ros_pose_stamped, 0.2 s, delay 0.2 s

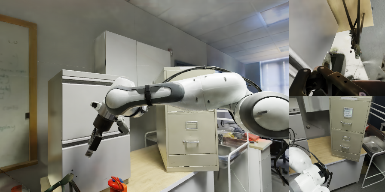R 680 381 320, 32 39 -86, -93 31 -20, 83. Camera 45 525 531, 82 -57 3, -57 -82 -2
pose: {position: {x: 0.6796, y: 0.3808, z: 0.3203}, orientation: {x: -0.584, y: 0.769, z: 0.060, w: 0.253}}
gripper: {position: 0.0833}

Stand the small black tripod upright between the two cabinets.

pose: {position: {x: 0.6782, y: 0.4193, z: 0.3199}, orientation: {x: -0.616, y: 0.748, z: 0.076, w: 0.233}}
gripper: {position: 0.0831}
